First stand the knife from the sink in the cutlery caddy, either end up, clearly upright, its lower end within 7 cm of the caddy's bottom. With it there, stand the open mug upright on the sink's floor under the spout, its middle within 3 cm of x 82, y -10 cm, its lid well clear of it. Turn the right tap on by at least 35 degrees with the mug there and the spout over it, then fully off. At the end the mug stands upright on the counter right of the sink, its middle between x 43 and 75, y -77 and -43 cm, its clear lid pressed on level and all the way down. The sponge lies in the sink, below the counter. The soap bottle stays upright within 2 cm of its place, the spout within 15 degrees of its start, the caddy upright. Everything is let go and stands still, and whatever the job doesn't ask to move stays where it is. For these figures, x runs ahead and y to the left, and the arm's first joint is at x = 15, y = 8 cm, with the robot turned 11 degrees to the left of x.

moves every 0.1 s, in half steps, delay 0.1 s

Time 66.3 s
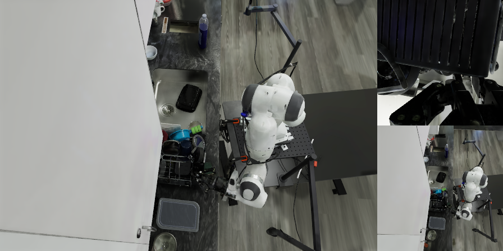C564 R512800330410516540461510408021e581687366

R575470477496500495500
R577476491495498486507
R571480506495496481507
R564492529493492470515
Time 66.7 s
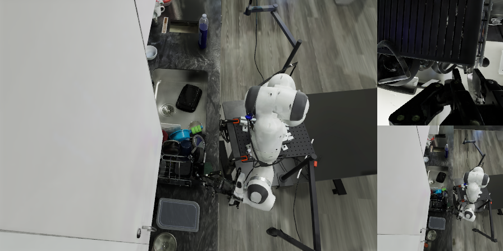C564 R521799326410519539463510408025e584685365

R561502545492488461509
R562504558493484454514
R561504565491482453506
R556508568493482454511
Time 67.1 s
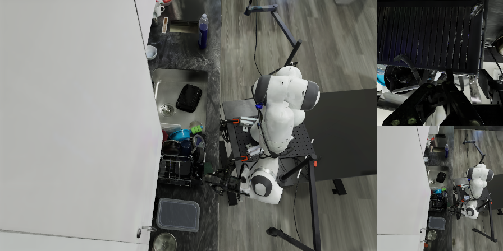C564 R528803327413536533468510406039e591679371

R550514569493480454506
R539528568491480455515
R526542568491482455510
R513556565491482455520
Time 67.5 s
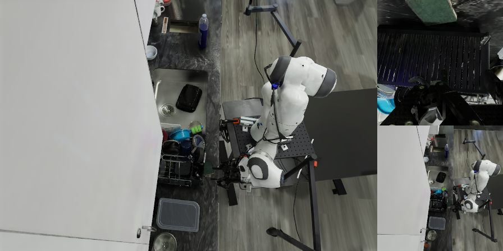C564 R536809334423560521481510402056e605671383

R505568562491480453512
R503576558491480450522
R503582555491480450513
R505584549491482450515
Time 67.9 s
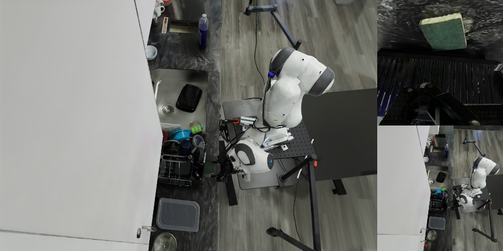C564 R536819342437577511492508401077e603670388

R508588542491482450507
R507580530490484454500
R504572521490486460500
R506556512492488468500
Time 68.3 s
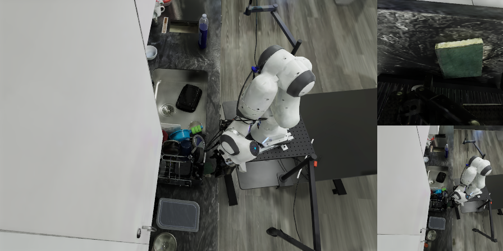C564 R536830350454589503501504400088e591673390

R506542505492490474500
R507524498493492482500
R506510495494494488500
R508500493496494492500
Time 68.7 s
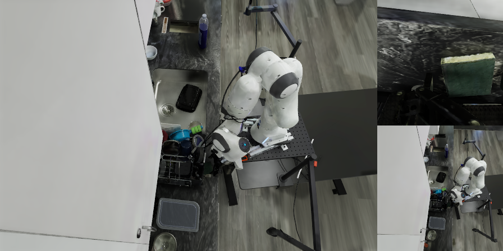C564 R536837352463593501504502400088e581677392

R506494495496494495500
R507492498496496495500
R507492498496496495500
R504492501
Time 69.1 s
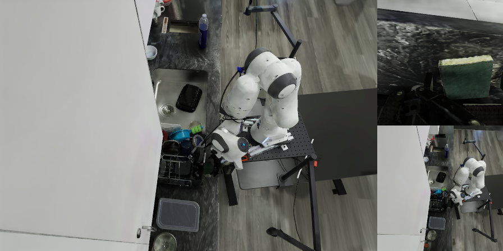C564 R536837351465594499505501400088e580677392

R502494501
R500494500
R501494498
R501494498
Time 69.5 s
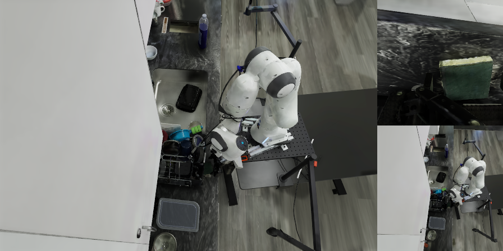C564 R537837352467594498506500400088e580677393

R501494498
R501494498
R500496500
hold
hold
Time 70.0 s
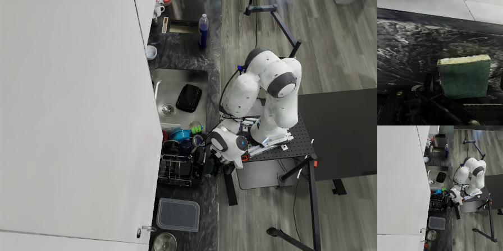C564 R536837351466594498507500400088e580677393

R503500502
R503500502
R503500502
hold
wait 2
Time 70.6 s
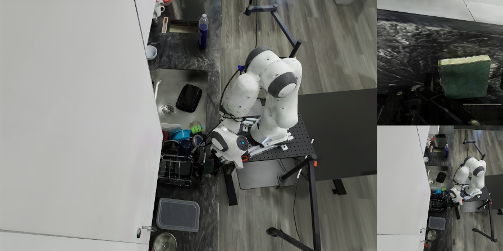C564 R537836351466594498506500400088e580677393

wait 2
R496518495499504502500
R493534490499508502500
R493544490497508500500
R493550490496506499500
R492550491497504498500
R490546493498502499500
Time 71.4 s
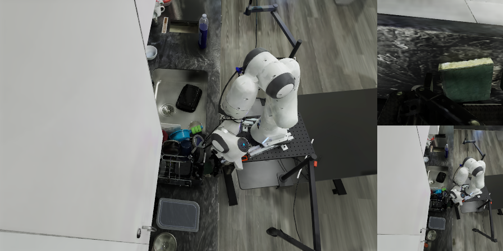C564 R537839351465594499503500400088e578678393

R490536493498500499460
R493528490498500499460
R493522490497500500460
R493518490497500500460
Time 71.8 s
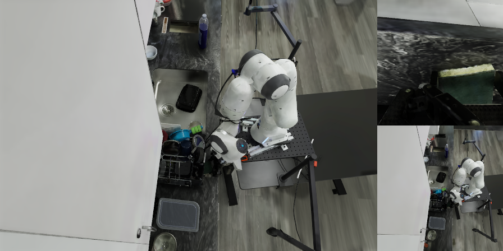C564 R536842352466594500503501400072e575680393

R493518490497500500460
R493518490497500500460
R495518491498500499460
R498516493
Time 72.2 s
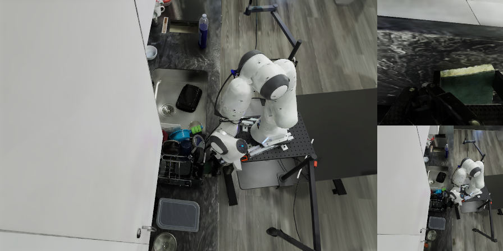C564 R536842351465594499503500400069e574681392

R499512494
R499512494
R499512494
R499512494
R499512494
R499512494
R499512494
R501512496
R501512496
R501512496
R501512496
R516506495
R535500494
R556486493
R576474493
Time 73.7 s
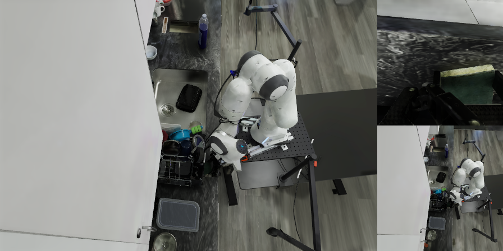C564 R536843351465594499503500400069e574681392

R576452500
R564430506503504500490
R544422511505512504490
R527416511507518510490
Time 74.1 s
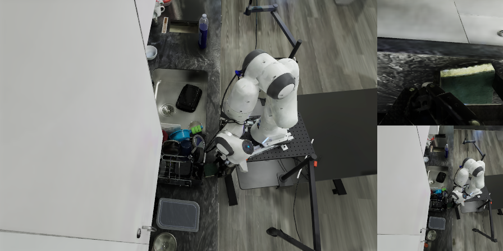C564 R544839349467594500501500400069e580678391

R524410511509528515490
R526406512511534519490
R525396517516542525490
R524388521518548529490
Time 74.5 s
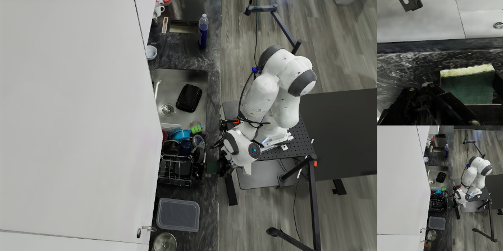C564 R547830349465593509483503401069e596672390

R525378527520552530490
R524374531518554529490
R515366552517552521490
R508364569513552513490
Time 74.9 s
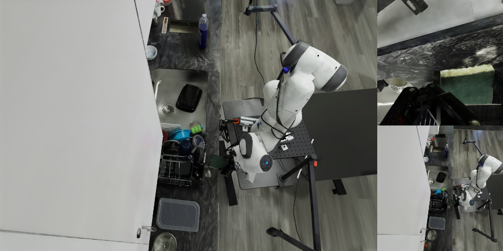C564 R551816351461587531454510412069e619668392

R493360598508550499490
R483358618503548487490
R475364635497540475490
R474372639493534470490
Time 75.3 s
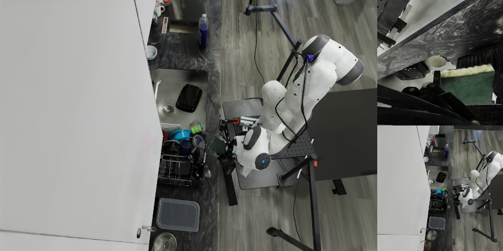C564 R549797367472583548431517430069e636669401

R468392647487528467490
R461410649484524468490
R450446653483518469490
R441472656481512473490
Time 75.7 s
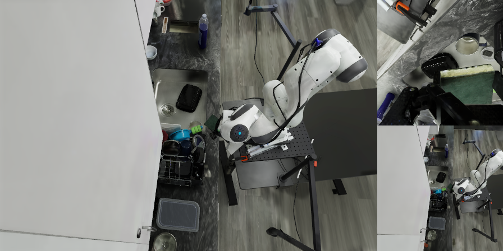C564 R543781391492587549423526442069e644671407

R429514655481502478490
R420546647481494485490
R409580635479486491490
R407602625479482494490
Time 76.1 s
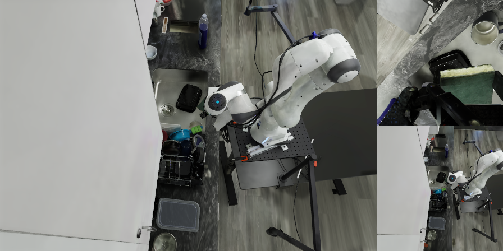C564 R533782416502591542423528443069e638670407

R402614621480480497490
R399618622480478497490
R395618624481476498490
R393618630483476499490
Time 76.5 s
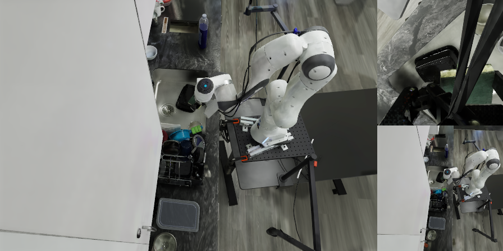C564 R521798435500595533428522434069e618668408

R390620633484476501490
R390620633483478502490
R388622633483478502490
R387620638485478503490
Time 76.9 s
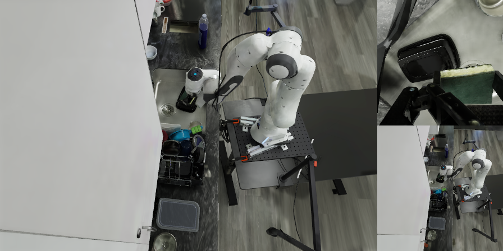C564 R509815453497597523435515426069e592673413

R384620638485476503490
R382620637485476506490
R382622634484478508490
R382622634485480509490
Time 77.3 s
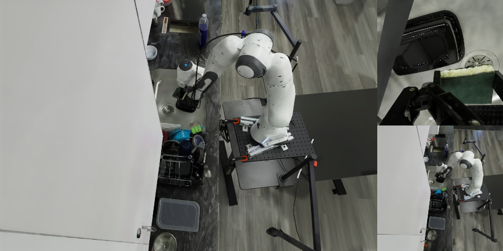C564 R496833473496599514443509419069e570687424

R392634624491482515490
R402644614497484518490
R419648592503488522490
R433648577508492526490
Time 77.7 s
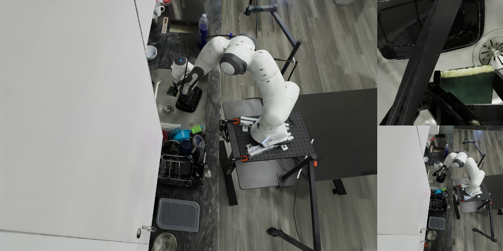C564 R485852491490599509449502414069e560706441

R444628560511494526490
R453608552512496524490
R458576541511496519490
R463552535509496515490
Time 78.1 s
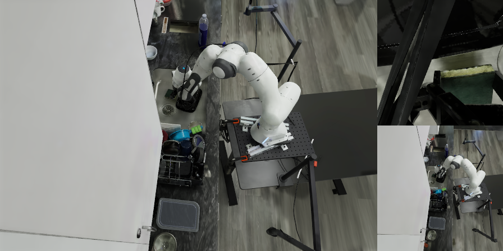C564 R481874498480597511450500414069e555725450

R468528526507496510490
R474516521505496506490
R479508517504496505517
R485508513505496504517
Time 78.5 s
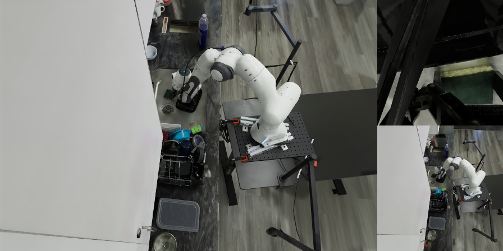C564 R479879500477596513449500414069e554733452

R487508510503496502517
R490506510503496502512
R487498510505496504500
R486492512505496504500
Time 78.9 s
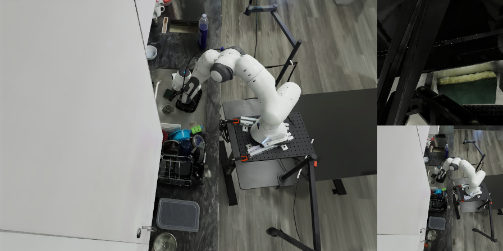C564 R478881500477596513450500414086e554734452

R488490509505496504500
R492494504
R496496499
hold
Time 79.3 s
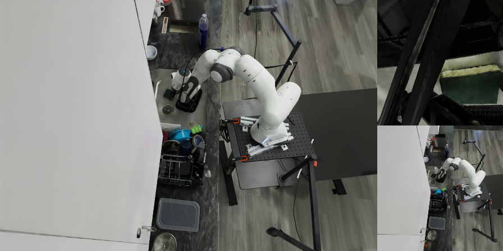C564 R477880502475596514451500413086e554735452

hold
hold
hold
R506500502
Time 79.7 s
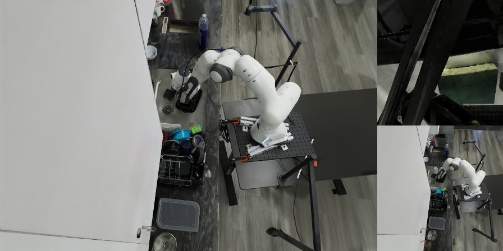C564 R476880501474596514451500413086e554735452

R505500504
R505500504
R505500504
hold
hold
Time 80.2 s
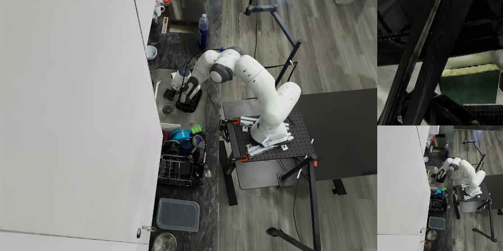C564 R477880502475596515451500413086e554735452

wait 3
R501480498
R501462498
R505430491498498499500
R511402483498494499500
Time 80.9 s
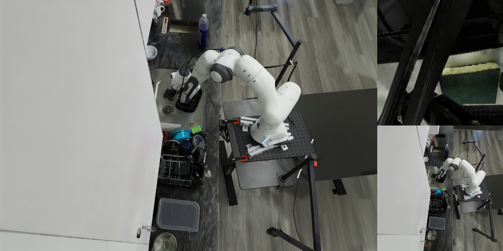C564 R476879502474595515451501413086e554734452

R525398461497484498490
R540406438495472496490
R557416413495460496482
R568424398495452496490
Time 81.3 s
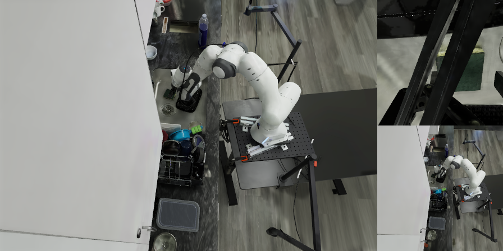C564 R477868499473595514458502409075e556723451

R573424395497448498481
R574422393497446498490
R574418390497444498484
R574416390498442499493
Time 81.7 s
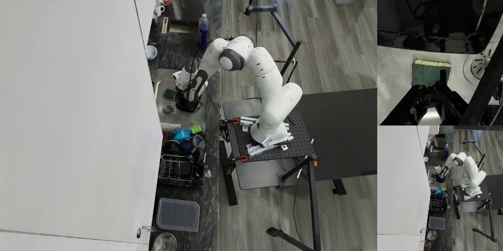C564 R485861484473596506482501402055e564712451

R577420383498446499493
R585424376500450500500
R588438369500460500500
R592450364500468500500
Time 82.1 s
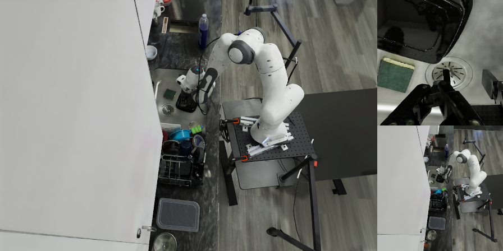C564 R495853467473596498507500400047e571701450

R588464366502480501495
R584472371502488501495
R572478386503492500500
R562480406
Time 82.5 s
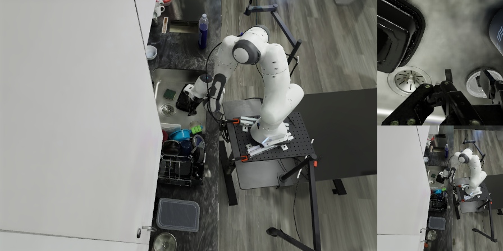C564 R507851446473596494518499402042e573694444

R543478434
R528478456
R516478479
R506478495
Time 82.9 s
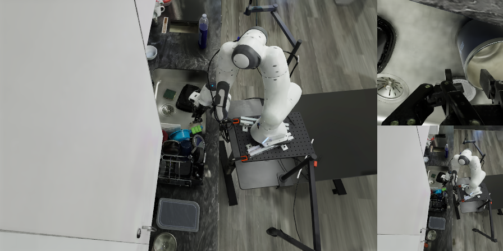C564 R515851435474596494520499402042e570692438

R500480503
R496480505
R495482504
R494482501
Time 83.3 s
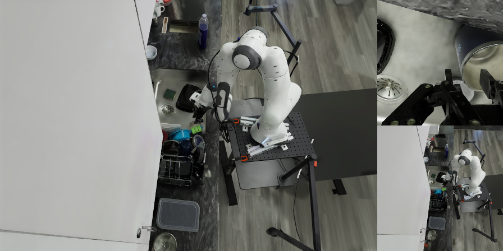C564 R516851434474596494519499402042e571691437

R496484499
R498488499
R500494497
hold
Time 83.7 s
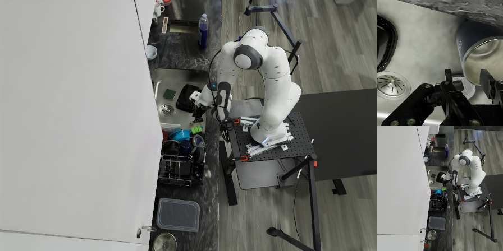C564 R515848435473596495518500402042e571690436

hold
hold
hold
hold
hold
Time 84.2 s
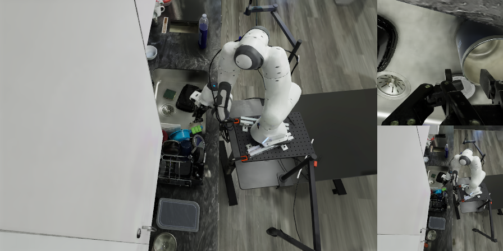C564 R515848435473596495518500402042e572689435

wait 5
R497502500
hold
hold
hold
hold
R498520499
R496538499
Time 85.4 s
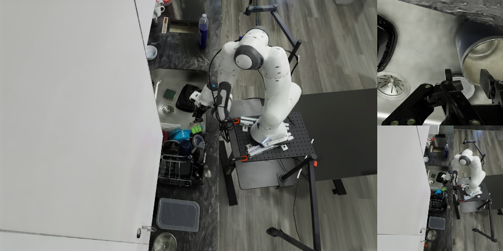C564 R515848435473596495519500402042e571690435

R494556498
R493570500
R492568501
R494562505
